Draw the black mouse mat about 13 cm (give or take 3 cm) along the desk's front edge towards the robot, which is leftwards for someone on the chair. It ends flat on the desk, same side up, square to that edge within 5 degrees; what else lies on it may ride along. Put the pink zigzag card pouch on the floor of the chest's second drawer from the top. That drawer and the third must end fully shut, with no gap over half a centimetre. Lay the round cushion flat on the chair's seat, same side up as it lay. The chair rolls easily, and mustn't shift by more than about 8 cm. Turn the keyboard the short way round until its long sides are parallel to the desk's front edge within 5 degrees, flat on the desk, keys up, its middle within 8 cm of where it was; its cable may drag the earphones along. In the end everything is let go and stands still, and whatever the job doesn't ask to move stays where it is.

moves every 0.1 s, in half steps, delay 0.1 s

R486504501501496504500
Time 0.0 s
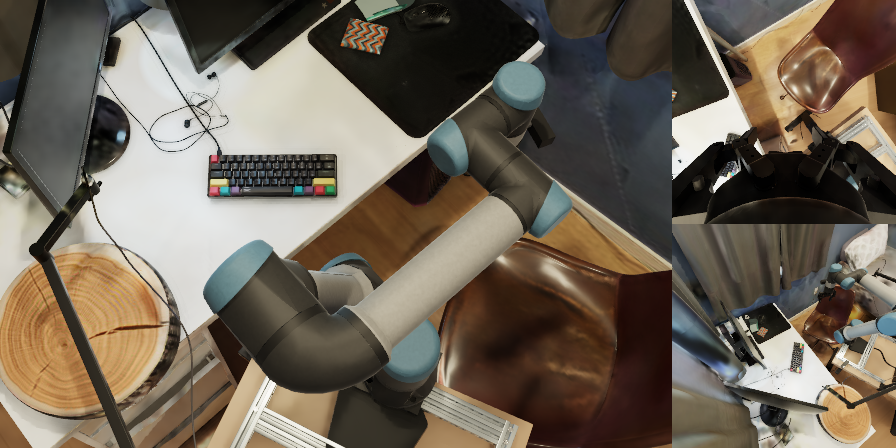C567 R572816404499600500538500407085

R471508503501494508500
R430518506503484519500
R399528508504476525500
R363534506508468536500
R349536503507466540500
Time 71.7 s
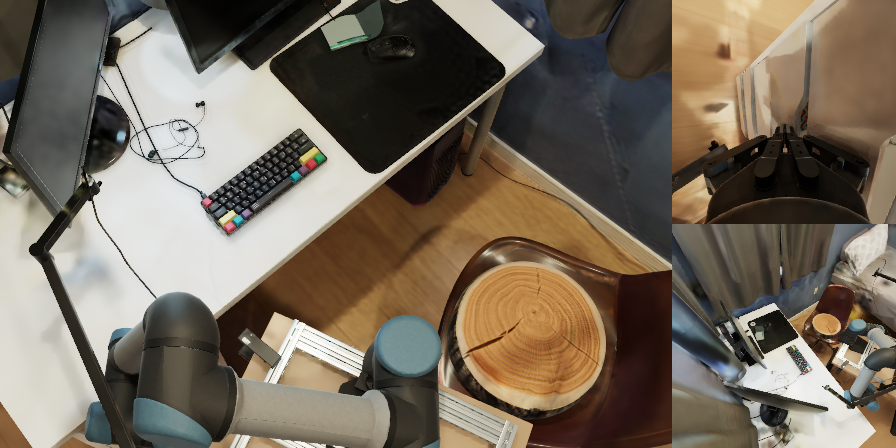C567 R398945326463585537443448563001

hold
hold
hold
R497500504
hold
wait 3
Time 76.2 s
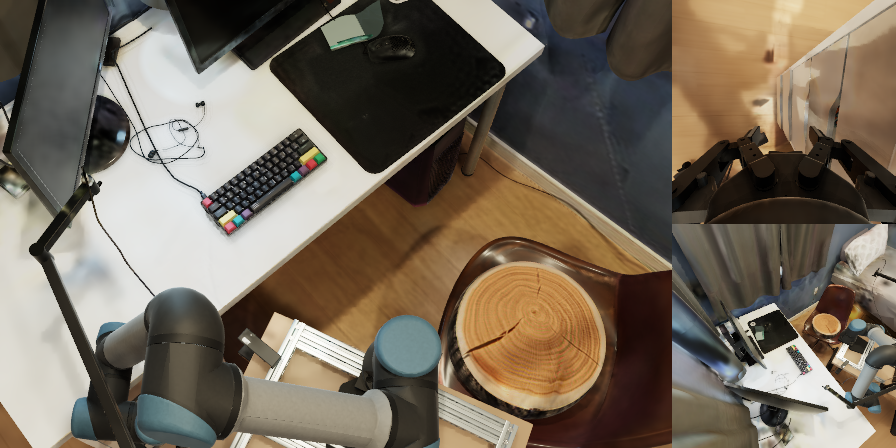C567 R410939312486598515434479572076

hold
hold
hold
hold
hold
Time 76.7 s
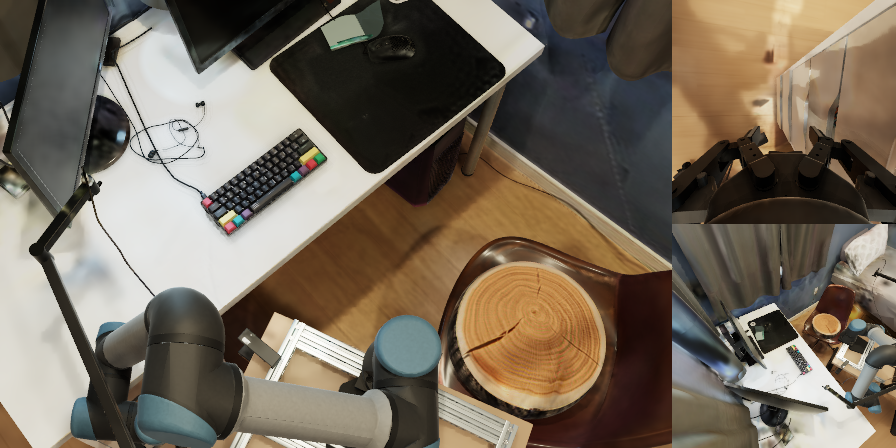C567 R410938312485598515434479572076

hold
hold
hold
hold
hold
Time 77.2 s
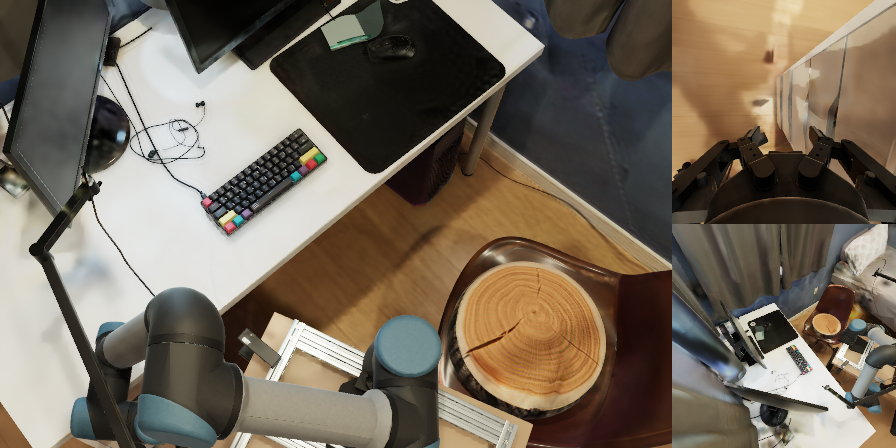C567 R410938312485598515434479572076

done
